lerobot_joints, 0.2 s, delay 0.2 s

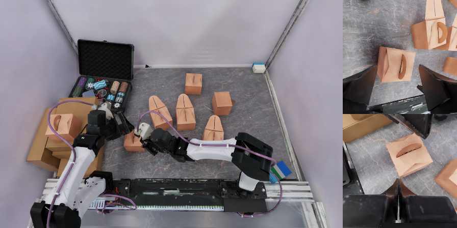R joints 69 99 57 12 4 2, 176 139 119, 36 79 -50, 91 -41 -1, 0. L joints -6 49 36 -31 10 -29, 241 235 140, 67 -24 -70, 15 -88 44, 83. Camera -139 -8 952, 50 3 -87, 2 -100 -2
{"right_j1.pos": 68.8, "right_j2.pos": 99.2, "right_j3.pos": 57.2, "right_j4.pos": 12.1, "right_j5.pos": 3.6, "right_j6.pos": 1.8, "right_grip.pos": 0, "left_j1.pos": -5.9, "left_j2.pos": 49.2, "left_j3.pos": 35.5, "left_j4.pos": -31.2, "left_j5.pos": 9.5, "left_j6.pos": -28.7, "left_grip.pos": 99}

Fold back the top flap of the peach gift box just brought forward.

{"right_j1.pos": 68.1, "right_j2.pos": 102.4, "right_j3.pos": 59.9, "right_j4.pos": 14.9, "right_j5.pos": 3.3, "right_j6.pos": 1.5, "right_grip.pos": 0, "left_j1.pos": 0.6, "left_j2.pos": 50.2, "left_j3.pos": 34.9, "left_j4.pos": -29.6, "left_j5.pos": 22.7, "left_j6.pos": -29.4, "left_grip.pos": 100}
